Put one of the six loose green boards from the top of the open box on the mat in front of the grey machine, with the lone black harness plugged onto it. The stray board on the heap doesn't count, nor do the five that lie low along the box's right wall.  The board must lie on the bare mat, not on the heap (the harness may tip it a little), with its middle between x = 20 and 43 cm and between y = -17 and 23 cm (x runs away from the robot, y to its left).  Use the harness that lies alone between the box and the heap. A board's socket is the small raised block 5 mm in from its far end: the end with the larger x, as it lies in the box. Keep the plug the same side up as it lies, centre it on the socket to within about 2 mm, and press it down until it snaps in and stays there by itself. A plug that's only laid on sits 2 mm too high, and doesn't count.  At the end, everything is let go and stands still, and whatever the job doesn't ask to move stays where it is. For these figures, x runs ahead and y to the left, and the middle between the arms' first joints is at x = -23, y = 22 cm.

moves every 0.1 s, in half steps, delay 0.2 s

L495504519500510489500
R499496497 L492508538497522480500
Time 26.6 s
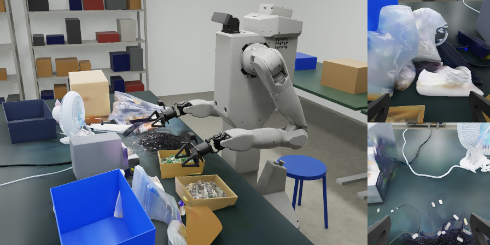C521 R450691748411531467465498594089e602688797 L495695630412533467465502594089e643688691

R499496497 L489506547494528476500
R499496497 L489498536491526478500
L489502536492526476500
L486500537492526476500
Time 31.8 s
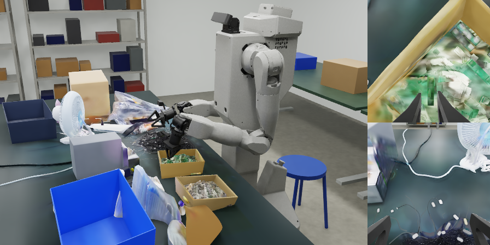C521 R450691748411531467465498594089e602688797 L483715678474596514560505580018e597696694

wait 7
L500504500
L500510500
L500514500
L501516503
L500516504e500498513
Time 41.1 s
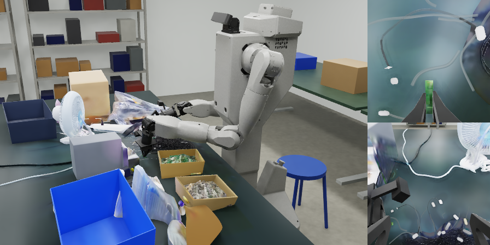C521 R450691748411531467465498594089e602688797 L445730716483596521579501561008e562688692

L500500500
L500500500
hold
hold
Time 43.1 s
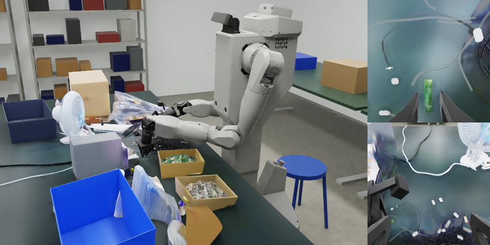C521 R450692748412535467464499593089e601688797 L446728717482596523579500561024e562688692

R489508479506490489500 L503448482504494508500
R491514473507488486500 L514442475506492507500
R489518466509484482500 L518430468508490507500
R486506480505490491500 L510454474504494506500
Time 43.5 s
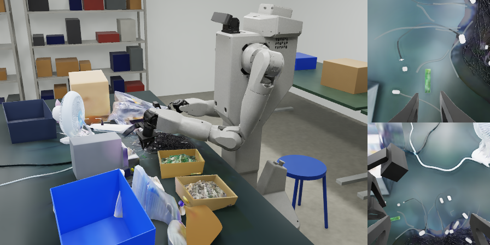C521 R448695742419545462457498590089e593691798 L447716715478594526577500564024e563689690

R486506480507490492500 L517466466506494507500
R491512473509488486500 L530466456508492507500e536512501
R491520467511484481500 L541462449510492508500e547514500
R484502481507490492500e445504522 L527476463504494506500
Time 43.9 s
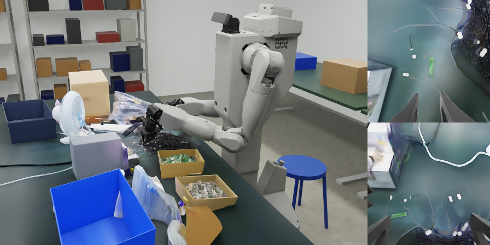C521 R447697737426554459450498587089e584693801 L450706710472591530573500568024e567691688

R483502483507490492500e445502520 L530486464504494506500
R486512480511490489500 L538488455508494507500
R490522471513488483500 L547490443512492509500
R485506482510492491500e369456639 L532500450505494504500
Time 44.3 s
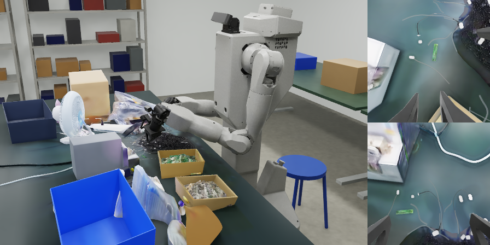C521 R445700732435562456443499582089e573693805 L456701702466588533570500572024e574693687

R483510489513492488500e348440642 L532500461505496504500
R482520485518490485500e322424638 L537492458506496507500
R481526476520488480500e307414622 L545488442510492508500
R482522485519492484500e330420599 L534500455505494504500
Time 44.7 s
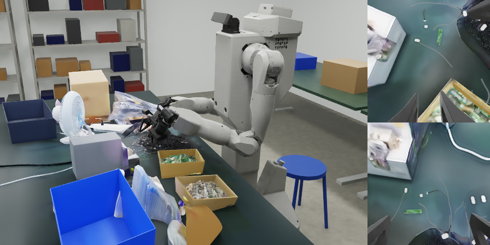C521 R444701727441567455439500579089e558690818 L462700692461585536567499575024e583695686

R474522490521494484500e335422575 L534500460
R467522490523496485500e341424554 L538496456
R468522484522498482500e350430529 L543488441
R470512489517500489500e380442517 L530496447
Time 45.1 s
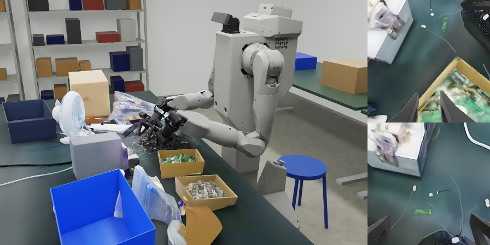C521 R444704721450575456435501576089e539682829 L470699683458582538564498577024e590696685

R470512482515502489500e398456498 L531498458e527502461
R472514479515504489500e410464483 L538494456e533502459
R471512476515506489500e421474472 L546492440
R477504481509504493500 L533498446
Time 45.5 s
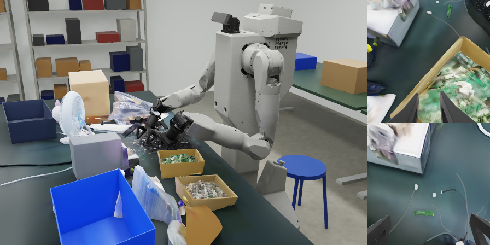C521 R442708718457582463435500576089e521674831 L476698673457582538564498577024e595697679

R478508473507508492500 L513498483
R482524468511516487500e459504444 L502496507
R497540456511518483500e463510433 L499496508
R496524454505516487500 L499496504e502500488
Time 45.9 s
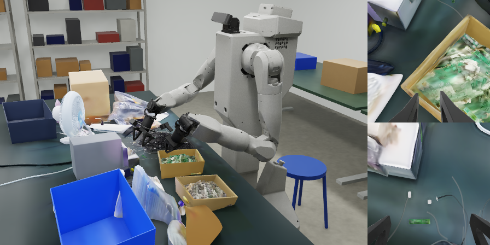C521 R437711715461588473440498580089e511671825 L481698664457583536563499578024e599697674

R486512469503516493500 L499498502e503500486
R485504488504510495500e356358521
R473502503507514498500e355348516 L500500496
R469506508508518496500e359346505
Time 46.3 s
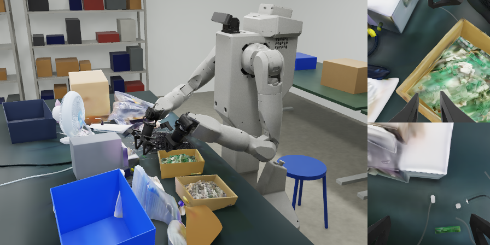C521 R442718705469592477445502583089e502669817 L482698666458582538565498576024e600697673

R472510507508520495500e370354494
R476518508509522493500e382364485
R472518511509524493500e393374479
R468516511508524495500e405384473
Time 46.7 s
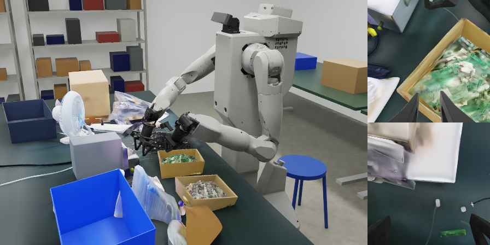C521 R441719703470593479447502585089e490658817 L482698666458583537564498576024e600697673

R466512511508524495500e419400472
R468506511507520498500e438422477 Le504500489
R471500508504514500500e458444482 Le504500489
R475492504502508501500e476466491
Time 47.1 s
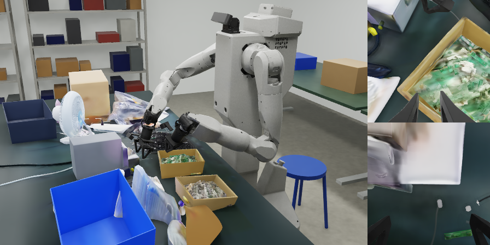C521 R441722703472595484454501589089e480647815 L481698665458583537564498577024e600697672

R484490498
R495494496
hold
R504504500
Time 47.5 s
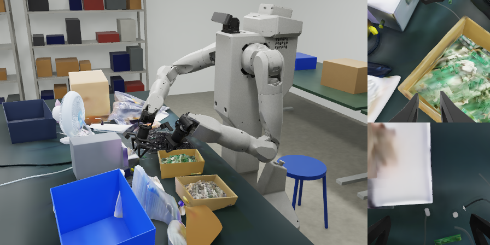C521 R436721705471595487459500591089e475641814 L482698665458583537564498577024e600696671

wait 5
R502506501500500500495
R502512501499500502495
R504512501500500500490
R503514503500500500490
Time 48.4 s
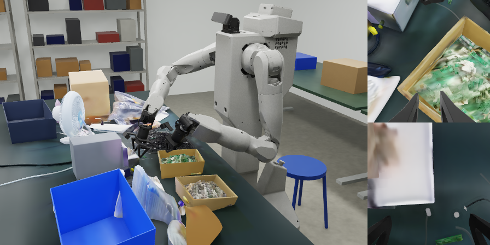C521 R437722705471595487459500591086e475641813 L482698665458583537564498577024e600696671

R501512503500500500490e494494498
R501510503500500500490e494492498
R499510502500500500490
R495504496499500502490
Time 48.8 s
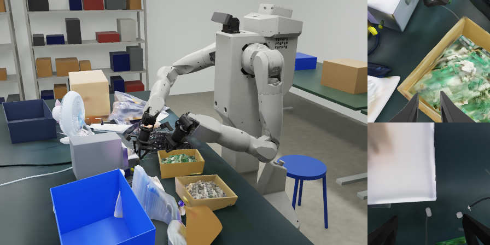C521 R438726706471595488459499591070e476641813 L482698665458583537564498577024e600696671

R495502496499500502490
R498508499500500500490
R496510500498500499490
R494508500500500500490
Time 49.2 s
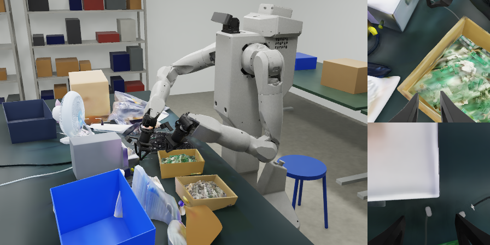C521 R439727705471595488459499591054e476641813 L482698665458583537564498577024e600696671

R497510501500500500490
R500514500500500500490
R500512500500500500490
R499514502500500500491
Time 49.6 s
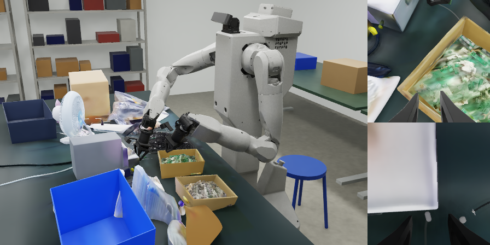C521 R438728705471595487459500591038e476642812 L482698665458583537564498577024e600696671

R499514502500500500495
R497514503
R497520503
R496526505
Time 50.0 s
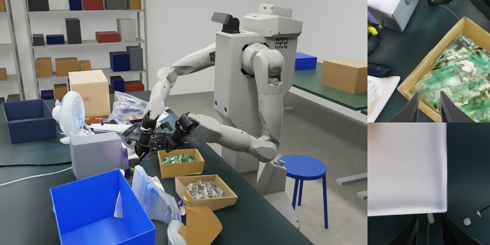C521 R438729705471595486458500591027e476642812 L482698665458583537564498577024e600696671

R500500500
hold
hold
hold
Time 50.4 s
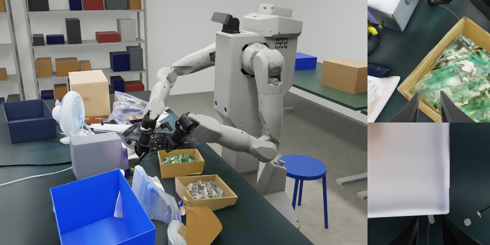C521 R438729704471595487458500591026e476642812 L482698665458583537564498577024e600696671

R501502503500498500495
R501502503500498500495
R500502504502500501490
R500502504503500499490
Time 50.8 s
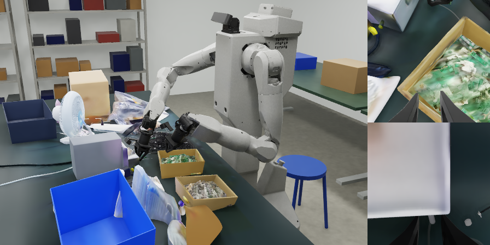C521 R438729704471595486458500591023e476643812 L482698665458583537564498577024e600696671

R499502504503500499491
R499500504500500500494
R499500504500500500495
R499500502500500500495
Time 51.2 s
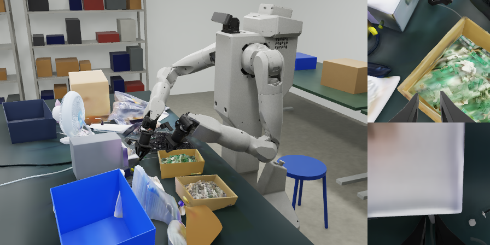C521 R439729703471595486458501591008e476643811 L482698665458583537564498577024e600696671

hold
hold
hold
R499500502500500500505
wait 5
R501482503500502500500
R503462503500504500500
R503446499500508500500
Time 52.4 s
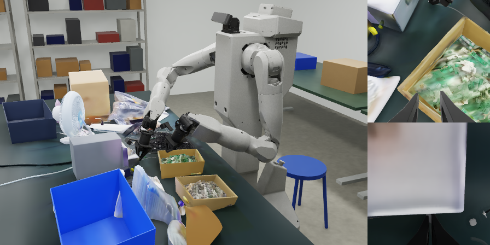C521 R439729704471595486458500591003e475642811 L482698665458583537564498577024e600696671

R501440492497510501500
R493436497494510504500e463424503
R495440509493510506500
R499456525496510505500
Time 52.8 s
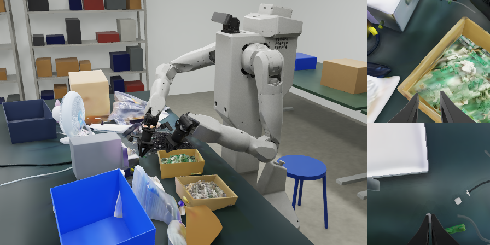C521 R442725708472596491463498593003e473636814 L482698665458583537564498577024e600696671

R503472533497510503500
R503482516497506501500
R506486513
R506486513
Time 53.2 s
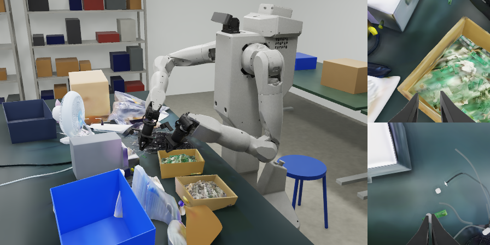C521 R442719714469595492470498595003e470625817 L482698665458583537564498577024e600696671

R508484514496500500500
R502486507
R500498500
R501504492
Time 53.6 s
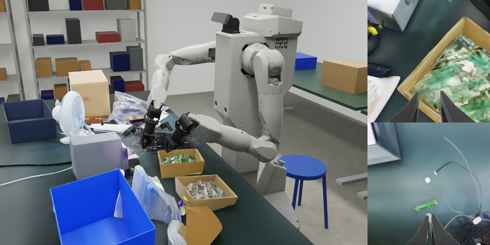C521 R444718718470595493471498596003e471624821 L482698665458583537564498577024e600696671

R502510490e510524502
R500510489e512528502
R507516492
R510518497
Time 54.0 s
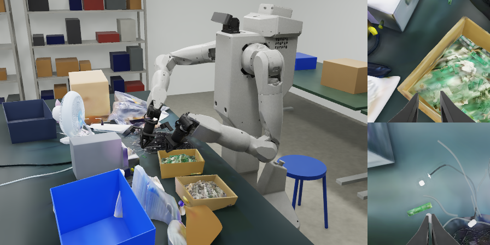C521 R442718719469595492472499596003e472625822 L482698665458583537564498577024e600696671

R503506493
R500496487e504510500
R500494487e503508499
R502496488
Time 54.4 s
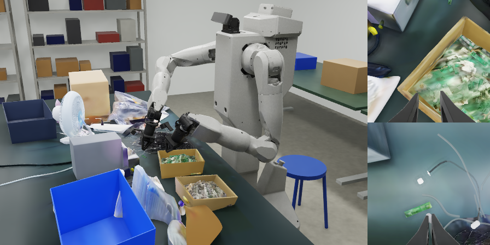C521 R443722720469595493472498596003e473628823 L482698665458583537564498577024e600696671

R501496492
R500494489
R500494489
R500496494
R501498496
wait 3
R499502497
R496502499
R498506499
R497508503
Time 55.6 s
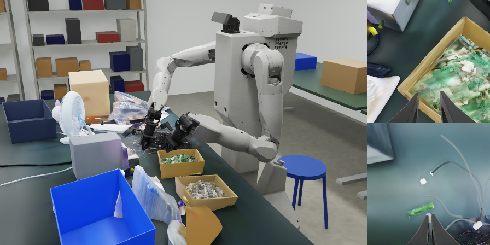C521 R443721719469595492471499596003e473629823 L482698665458583537564498577024e600696671

R497512501
R499514502e512524502
R500516500e514530503
R507522505
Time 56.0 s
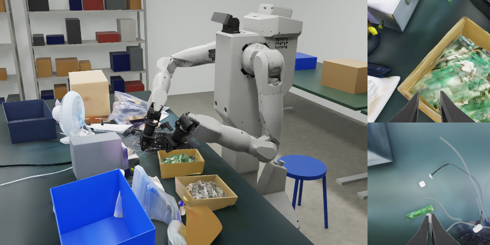C521 R442722719469595491471500596003e474629823 L482698665458583537564498577024e600696671

R507520511
R502510505
hold
hold
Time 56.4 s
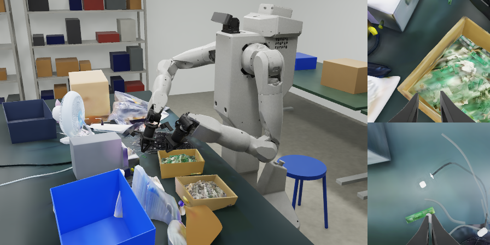C521 R443724719469595491472500596003e475633823 L482698665458583537564498577024e600696671

hold
R497504501
R499508502
R500512500
R502512501e512522502
R502514501e516526504
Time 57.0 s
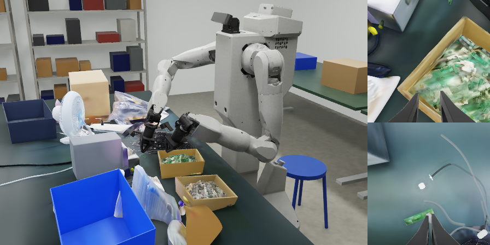C521 R442725719469595491472499596003e475633823 L482698665458583537564498577024e600696671

R507518505
R508520507
R503514503
R501514503
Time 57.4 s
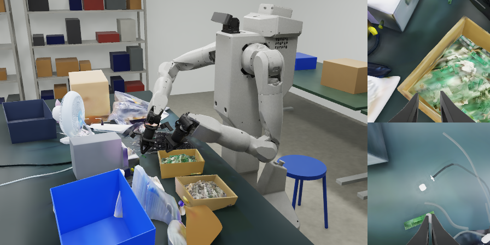C521 R442727719469595491472500596003e477636823 L482698665458583537564498577024e600696671

R501514503e514522503
R504514501e516526504
R509520505
R511520506
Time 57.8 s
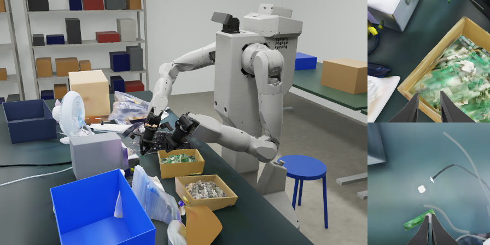C521 R441728719468594491472500596003e478638823 L482698665458583537564498577024e600696671

R509520505
R509522505
R500500500500500500500
hold
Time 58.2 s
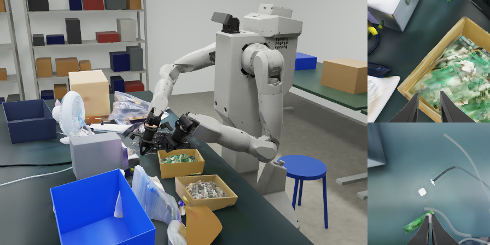C521 R441729718468594491472500596003e479640823 L482698665458583537564498577024e600696671

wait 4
R500494500
R500484500
R501478503
R502474501
R494478498
R492486499
